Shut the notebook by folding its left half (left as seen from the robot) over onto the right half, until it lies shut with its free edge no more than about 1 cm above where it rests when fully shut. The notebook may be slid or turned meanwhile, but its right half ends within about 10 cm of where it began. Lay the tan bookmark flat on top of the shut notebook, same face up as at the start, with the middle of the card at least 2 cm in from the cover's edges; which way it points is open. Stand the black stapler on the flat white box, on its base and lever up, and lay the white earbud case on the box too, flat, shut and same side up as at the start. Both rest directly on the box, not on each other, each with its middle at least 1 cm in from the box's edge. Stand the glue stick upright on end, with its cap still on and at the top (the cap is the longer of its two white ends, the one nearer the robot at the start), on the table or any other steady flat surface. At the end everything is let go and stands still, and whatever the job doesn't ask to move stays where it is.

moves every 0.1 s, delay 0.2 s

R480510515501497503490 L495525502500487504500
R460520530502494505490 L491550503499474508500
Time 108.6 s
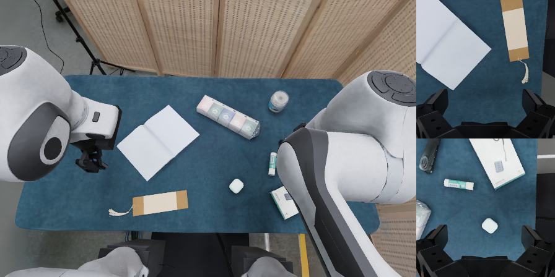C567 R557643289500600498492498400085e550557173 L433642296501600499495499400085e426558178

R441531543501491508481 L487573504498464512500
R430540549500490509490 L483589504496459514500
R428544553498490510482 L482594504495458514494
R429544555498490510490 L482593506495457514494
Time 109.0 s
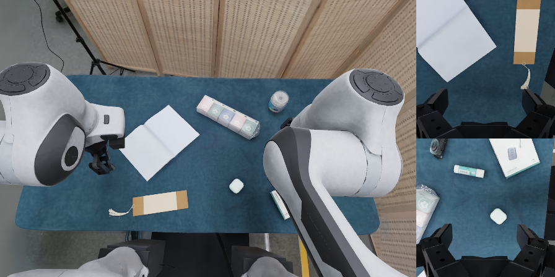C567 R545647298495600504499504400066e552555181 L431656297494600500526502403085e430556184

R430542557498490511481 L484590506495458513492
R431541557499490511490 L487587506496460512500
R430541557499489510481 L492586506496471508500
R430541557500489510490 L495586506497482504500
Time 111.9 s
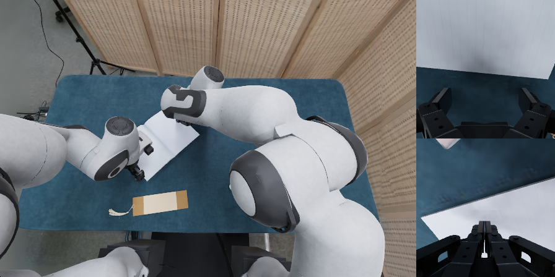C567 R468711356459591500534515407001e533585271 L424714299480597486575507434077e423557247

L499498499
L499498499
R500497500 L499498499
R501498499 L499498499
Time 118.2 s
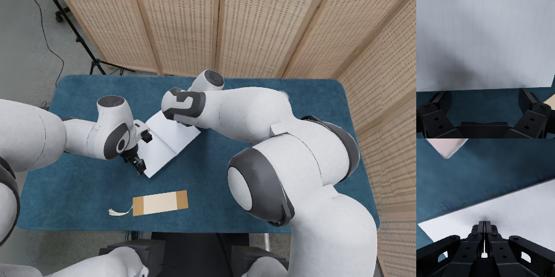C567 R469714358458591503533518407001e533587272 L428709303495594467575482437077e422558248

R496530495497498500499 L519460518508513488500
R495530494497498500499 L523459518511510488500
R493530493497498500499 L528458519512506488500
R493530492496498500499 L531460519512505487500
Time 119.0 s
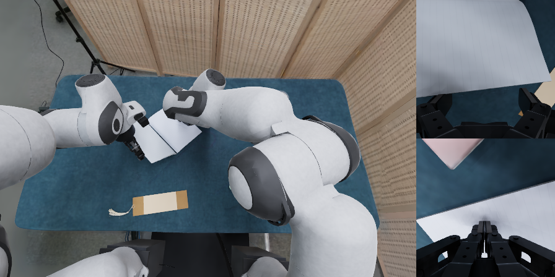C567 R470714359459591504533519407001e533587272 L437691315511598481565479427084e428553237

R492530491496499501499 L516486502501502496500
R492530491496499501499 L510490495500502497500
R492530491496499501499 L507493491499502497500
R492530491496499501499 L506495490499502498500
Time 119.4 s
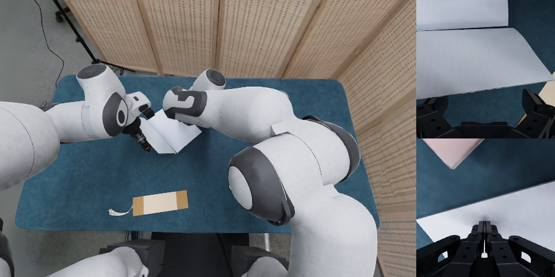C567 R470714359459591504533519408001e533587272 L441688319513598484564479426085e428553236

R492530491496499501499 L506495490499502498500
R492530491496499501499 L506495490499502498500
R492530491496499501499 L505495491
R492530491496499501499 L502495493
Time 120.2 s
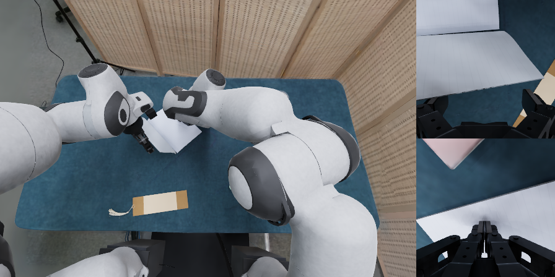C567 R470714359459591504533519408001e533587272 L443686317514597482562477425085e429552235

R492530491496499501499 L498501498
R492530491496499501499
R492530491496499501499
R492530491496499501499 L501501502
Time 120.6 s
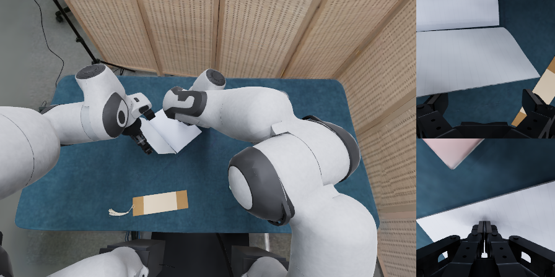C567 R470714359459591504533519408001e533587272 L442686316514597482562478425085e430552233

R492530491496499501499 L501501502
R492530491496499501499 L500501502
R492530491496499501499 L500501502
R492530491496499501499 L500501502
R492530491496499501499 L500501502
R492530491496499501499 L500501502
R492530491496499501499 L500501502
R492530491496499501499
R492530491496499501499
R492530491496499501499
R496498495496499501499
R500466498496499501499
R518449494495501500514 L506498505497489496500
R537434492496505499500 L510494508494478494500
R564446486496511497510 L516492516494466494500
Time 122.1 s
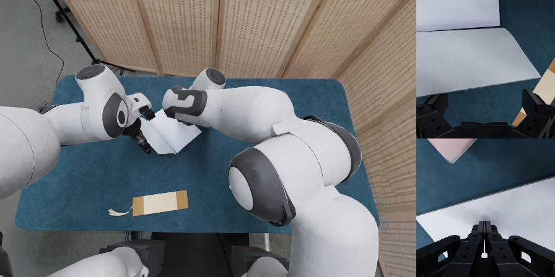C567 R469710358458591501534517408001e534584270 L443686317515597483563477426085e430552233

R584466477495515496500 L520492522495459496500
R594487469494517495504 L526496529500457505500
R596499466493518495506 L530501533504457514500
R593503468494518495512 L536506533505468521500
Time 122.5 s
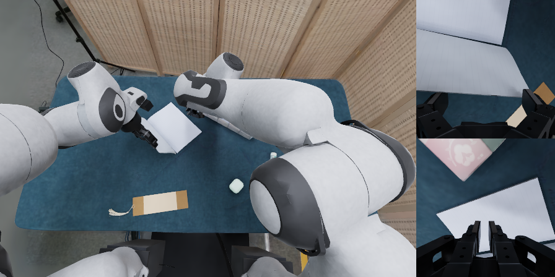C567 R488695356459591504524515404011e541573262 L447684322524596488585473454085e430552234

R564501477496513497505 L533507525504480519500
R561499479497513497506 L534509527504486520500
R537498487499508498500 L523508523503491515500
R549499485498510498507 L525513531504493519500
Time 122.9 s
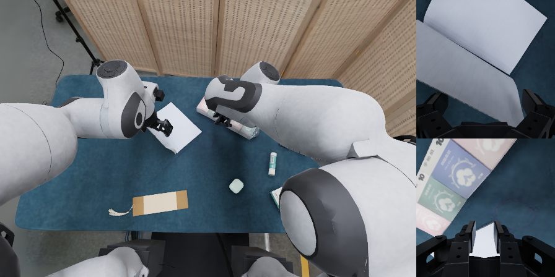C567 R512696348463593504510508401023e547566255 L456684329505600499598494479085e431553237

R563499483498513497507 L530517537503495522500
R579499480497515497513 L532525544502495523500
R589498477497517496506 L534532550500495522500
R590497476497517496512 L530542548498495518500
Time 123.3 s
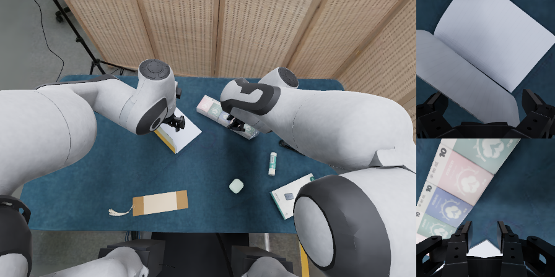C567 R528696344466594506499506400030e551563251 L463686336484599504597516484085e432557247

R588497475497517496506 L524549544497495516500
R586497475496516496513 L517551537496495513500
R585498475496515496507 L512549531497495511500
R586499475495515496514 L507541526499496509500
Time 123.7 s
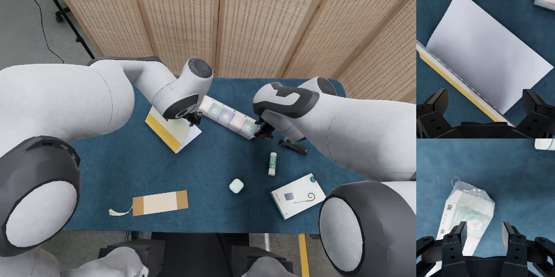C567 R556696338471595510481504402042e556560246 L473698346471596499595529487085e436568264

R587499475494515496508 L504533523500497508500
R578504477494513496510 L503522520501498507500
R568509480495511496500 L503514520502499506500
R542516487496507497500 L504506520503499506500
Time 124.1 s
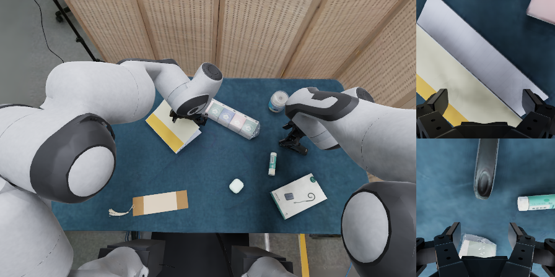C567 R582696331475596512465502406057e561559244 L476710350468595494594531488085e439578275

R522523493496503498500 L506502521504500506500
R508522497496500498500 L508498521504500506500
R504518500497499498500 L509495522504500506500
R504513503498498498500 L506486518503500506500
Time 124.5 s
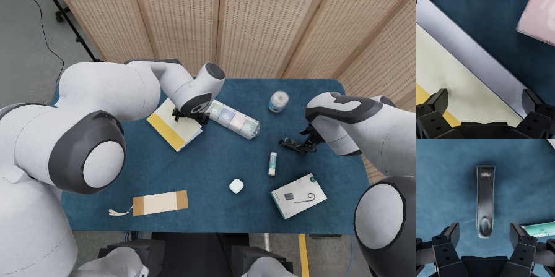C567 R591699327476596511459500409059e564560244 L478712353468595494594531488085e441582278

R505509505 L502477514503500506500
R505507505 L513474490502505502500
R505506505 L525472467501510499500
R505506505 L537476443499515495500
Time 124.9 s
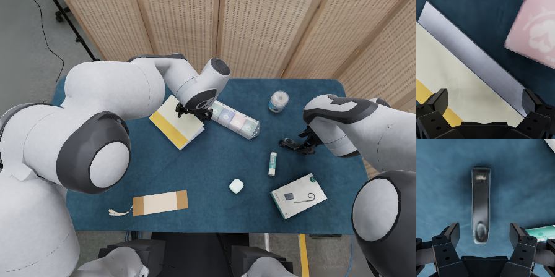C567 R591700327476597510459499409059e565560245 L481708356467594496594532488085e442582277

R505505505 L542480428499518493500
R505504504 L540485422499519493495
R504502502 L537489421500519493495
R502500501 L535491422500519493494
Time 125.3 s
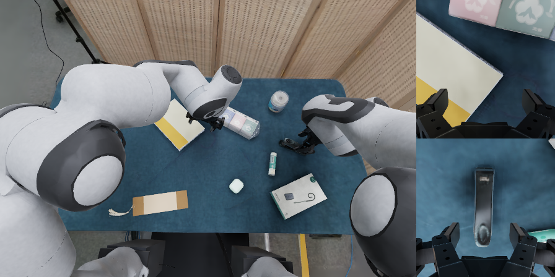C567 R592702328478597509461500408059e565561246 L497705339476597498593523472085e443575271

L535492424500519492500
R499498499 L536492426500519492500
R499498498 L537492427500519492500
R499498498 L537492428500520492500
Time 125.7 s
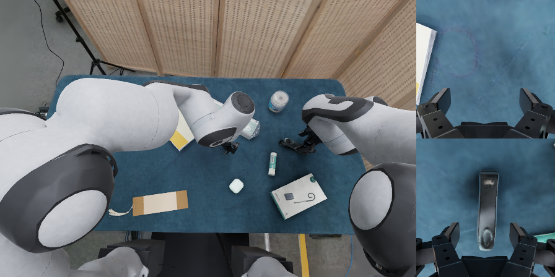C567 R593702328478597509461500408059e565562247 L512704317487599499588511453078e445569263

R499498498 L538493428500521491500
R498498498 L532499437500518493500
R498498498 L526505447501514495500
R498498498 L512512467502508498500
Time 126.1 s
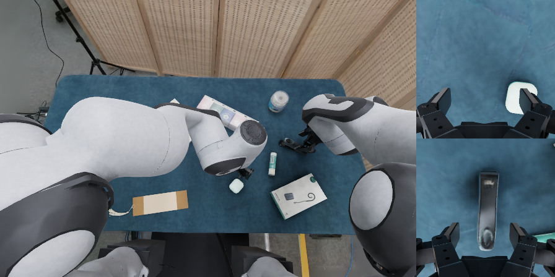C567 R593702328478597509460500408059e566562247 L526704295498600498577500436078e447565258

R499498498 L503516484502505500500
R499498498 L497513497502502501500
R499498498 L496510504
R499498498 L497508504
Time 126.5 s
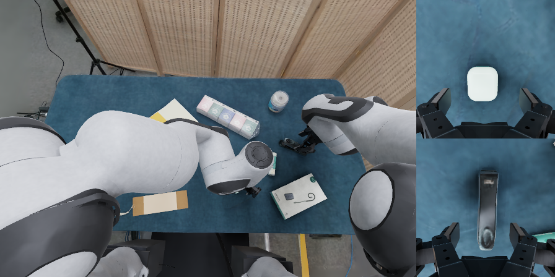C567 R592702328478597509460499408059e566562247 L530706285501600498572498431078e449565256

R499498498 L499507503
R499498498 L499506501
R499499498 L500506501
R499500497 L500506500
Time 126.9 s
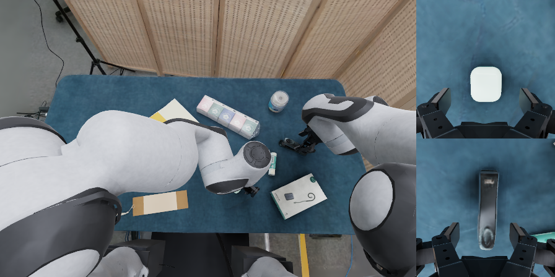C567 R592702328478597509460500408059e565562247 L529707286501600498572498431078e450565256

R499500497 L501504500
R499500498 L501502500
hold
L501499502
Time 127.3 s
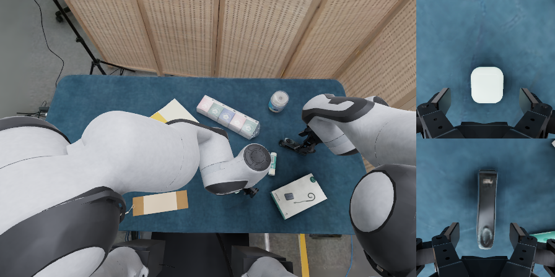C567 R592702328478597509460499408059e565562247 L529709286500600499572499431078e450566257

L501499503
L501499502
L501499502
hold
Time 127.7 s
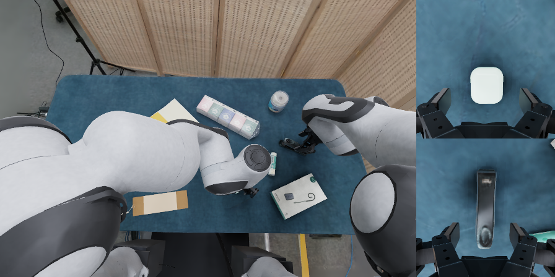C567 R592702328478597509460499408059e565561247 L529708286500600500572500431078e450566257

hold
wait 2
L500510498
L501519497
L502522496
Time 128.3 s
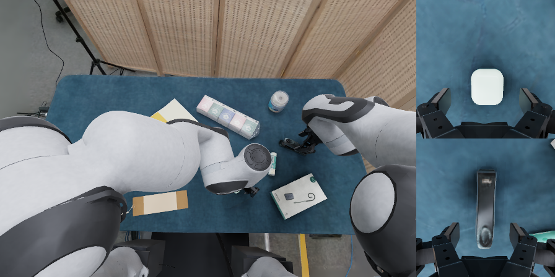C567 R592702328478597509460499408059e565561247 L529709287500600500572500431078e451566257

L503522496
L504515498
L503507500
L503502502
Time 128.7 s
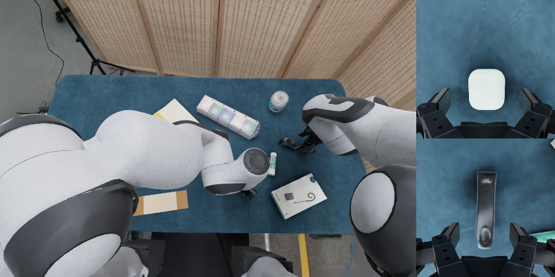C567 R592702328478597509460499408059e565561247 L529715285499600499572500431078e453568260

L503499502
L502498502
L502498501
L501498501501499499460
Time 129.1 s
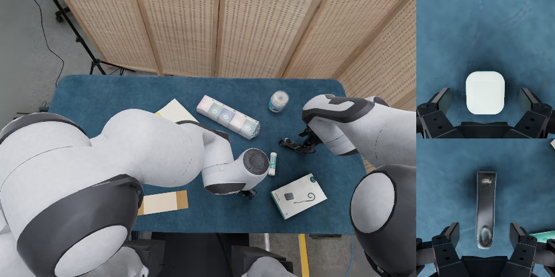C567 R592702328478597509460499408059e565561247 L529715286500600499572500431078e454570261

L501499501501499500460
L500499500501500500460
L499499500500500500460
L499499500500500500460
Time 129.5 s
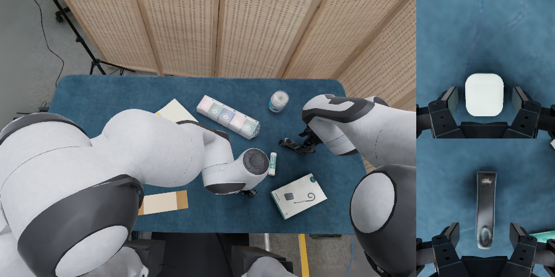C567 R592702328478597509460499408059e565561247 L530715286500600500573500431048e454570261

L498499500500500500460
L499499500500500500460
L499499500500500500460
L499493500
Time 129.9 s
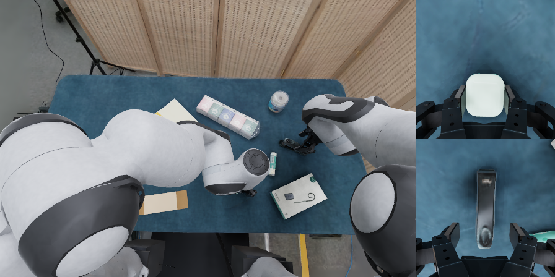C567 R592702328478597509460499408059e565561247 L530715286500600500573500431041e454569260

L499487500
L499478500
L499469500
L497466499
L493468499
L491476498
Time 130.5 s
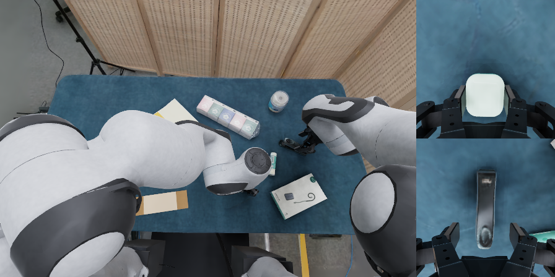C567 R592702328478597509460499408059e565561247 L532711286502600500573499432041e453568259

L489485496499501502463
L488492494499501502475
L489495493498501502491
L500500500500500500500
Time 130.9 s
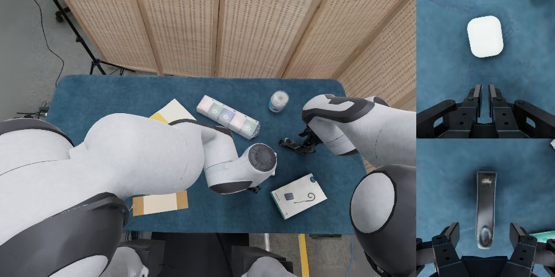C567 R592702328478597509460499408059e565561247 L532706287501600502573500432001e452565256

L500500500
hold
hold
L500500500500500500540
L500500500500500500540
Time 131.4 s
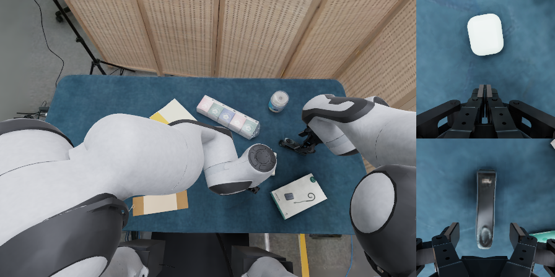C567 R592702328478597509460499408059e565561247 L532706287501600501573500432001e451565255

L500499500500500500540
L500498500500500500540
L500498500500500500540
L500498500500500500536
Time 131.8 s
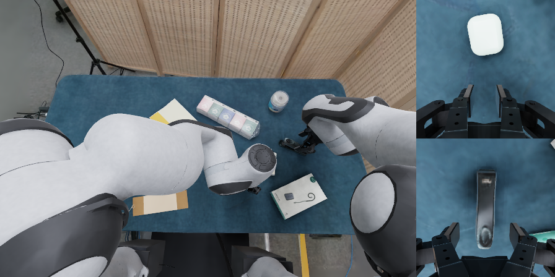C567 R592702328478597509460499408059e565561247 L532706287501600501573500432038e451565255

L514499515500495500524
L527500529499490501511
L536501538498487501500
L542505539497486501500
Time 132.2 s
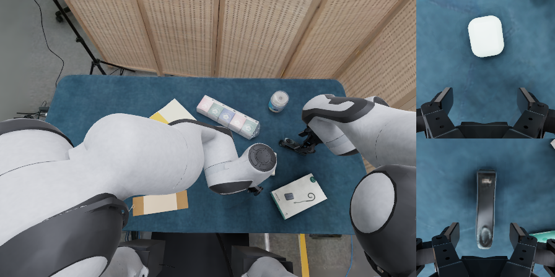C567 R592702328478597509460499408059e565561247 L533705290502600503575501434075e452566256

L534510525496489501500
L523514513496493501500
L513527503496496501500
L506536499496497501500
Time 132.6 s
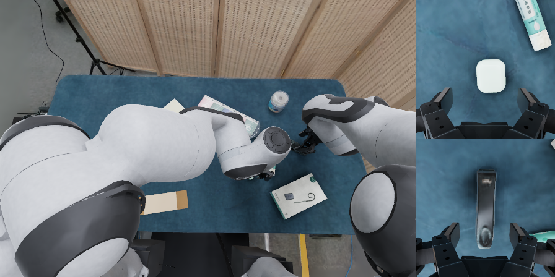C567 R592702328478597509460499408059e565561247 L542704300501600503581501442075e456570260

L504537499497498501500
L506534501
L507525502
L507516504
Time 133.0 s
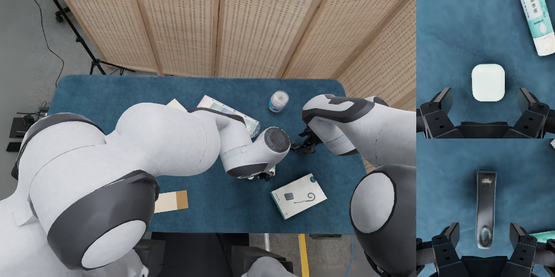C567 R592702328478597509460499408059e565561247 L542711299500600500582500443075e458574263

L507510504
L506506504
L506506504
L505507504
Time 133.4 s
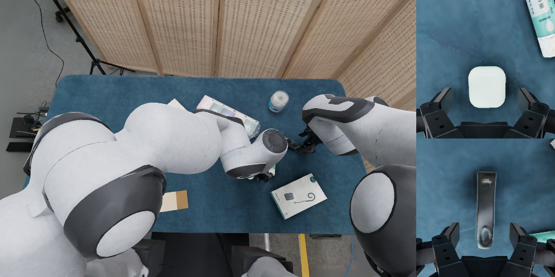C567 R592702328478597509460499408059e565561247 L542713299500600499582499443075e460576265

L505507503501499500460
L504506502500500500460
L503504501500500500460
L501502500500500500460
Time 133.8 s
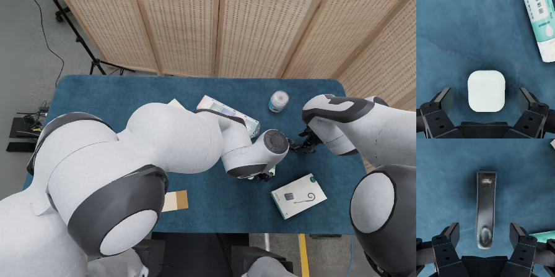C567 R592702328478597509460499408059e565561247 L544715300500600500583500444052e460577265

L500500501500500500460
L499500499500500500460
L499500499500500500460
L499500499500500500460
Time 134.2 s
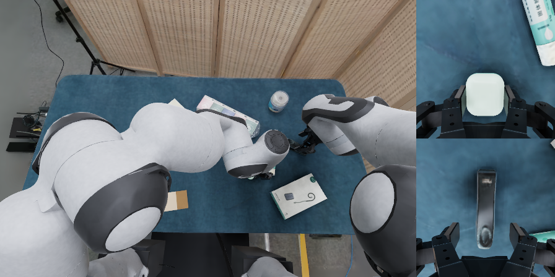C567 R592702328478597509460499408059e565561247 L544715300500600500583500444041e461578266

L499494499
L499488499
L499479499
L498470499
L497466498
L495464497
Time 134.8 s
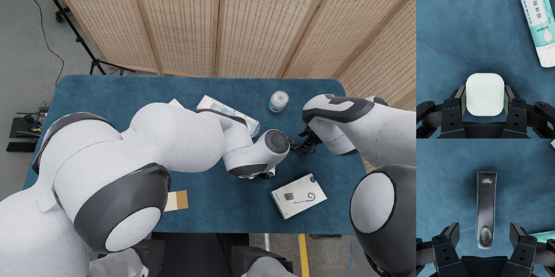C567 R592702328478597509460499408059e565561247 L545714301501600501583500444041e461577265

L493470496
L491478495
L490484494
L490488493497501501490
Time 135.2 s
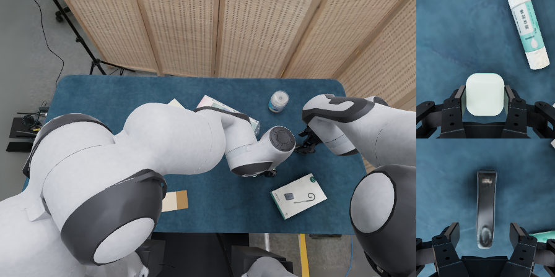C567 R592702328478597509460499408059e565561247 L546708301501600502583501444041e460575263

L490489493497501501490
L490489493497501501490
L491490494
L492491496
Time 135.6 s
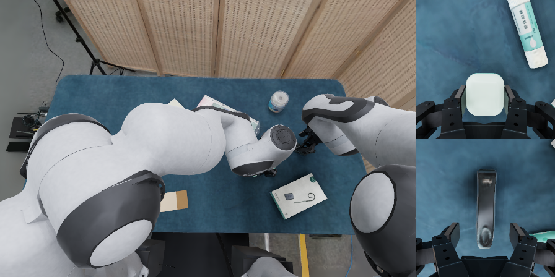C567 R592702328478597509460499408059e565561247 L546707301501600501583500444041e459574263

L494494497
L497498498
hold
L501502499
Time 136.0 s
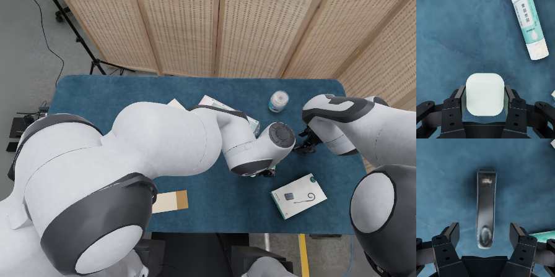C567 R592702328478597509460499408059e565562247 L543705300500600500583500444041e458572261

L502502500
L503502501
L503502501
L503502501
L503502501
L503502501
L503502501
L503502501
L503502501
L503502501
L503502501
L503502501
L503502501
L502502501
L502501501
L507486494
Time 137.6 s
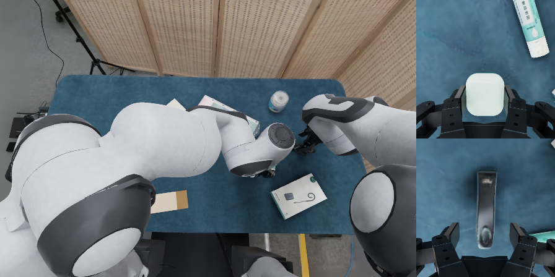C567 R592702328478597509460499408059e565562247 L543705300500600500583500444041e458572261

L513470488
L523469477500486501490
L527471469501472502490
L535478458502460503490
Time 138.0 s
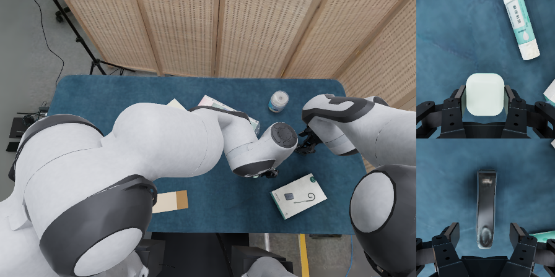C567 R592702328478597509460499408059e565562247 L548702297502600498584497447041e459572260

L540485451502455503490
L543490448501453503490
L545492449501452503490
L541498457501452503490
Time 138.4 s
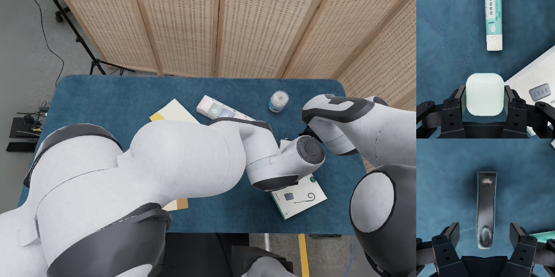C567 R592702328478597509460499408059e565562247 L564698280502600499600498493041e467572253

L537504465501453503490
L529515476500467502490
L522524484500481502490
L511527495499491502490
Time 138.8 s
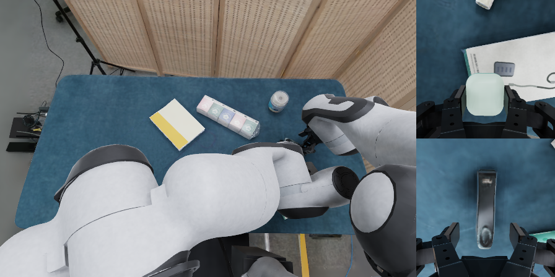C567 R592702328478597509460499408059e565562247 L575698268502600500595498531041e475574248

L505526502500495501490
L502520507500496501490e512510497
L501514508e510506494
L501508505
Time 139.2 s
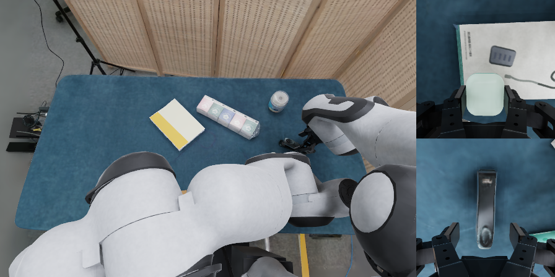C567 R592702328478597509460499408059e565562247 L578708265500600499592501539041e481579247

L501503503
L501500502
L500498503
L500498503
